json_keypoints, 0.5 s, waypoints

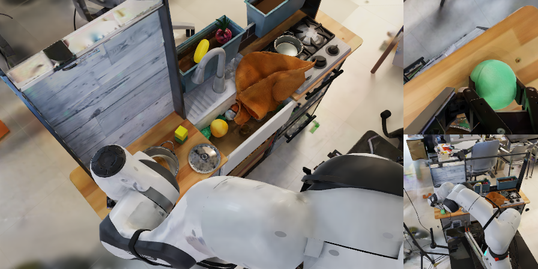R 635 334 34, 0 0 -100, 54 84 0, 51. Camera 345 360 944, 34 -30 -89, -67 -74 0
{"arm": {"points": [635.3, 334.1, 154.2, 616.2, 303.9, 34.2, 654.3, 363.9, 34.1]}}

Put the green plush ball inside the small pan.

{"arm": {"points": [627.7, 346.4, 163.3, 619.3, 333.1, 43.3, 635.8, 359.2, 43.2]}}
